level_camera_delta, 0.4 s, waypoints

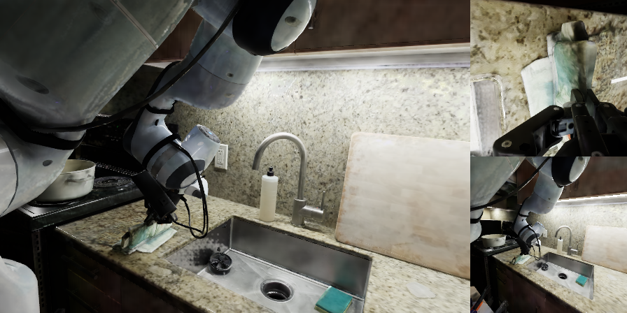R -232 342 732, -51 81 28, -70 -58 42, 9. Camera 431, 1 18 98, 100 -6 0

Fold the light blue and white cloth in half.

R518534492504498502491
